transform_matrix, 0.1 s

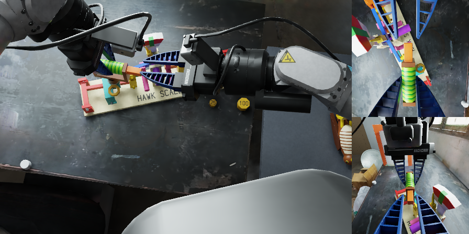R 439 -9 187, 39 89 -26, 91 -40 -2, 23. L 475 73 163, -12 -23 -97, -91 41 1, 24. Camera 126 7 869, 28 -7 -96, -23 -97 0
right matrix: 0.119 0.914 0.387 0.439 0.227 -0.405 0.886 -0.009 0.967 -0.017 -0.256 0.187; gripper: 0.023
left matrix: -0.390 -0.913 -0.117 0.475 -0.883 0.407 -0.234 0.073 0.261 0.012 -0.965 0.163; gripper: 0.024

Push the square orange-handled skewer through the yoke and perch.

right matrix: 0.114 0.914 0.390 0.438 0.226 -0.406 0.886 -0.012 0.968 -0.013 -0.252 0.203
left matrix: -0.389 -0.914 -0.117 0.475 -0.883 0.407 -0.233 0.073 0.261 0.013 -0.965 0.163; gripper: 0.000
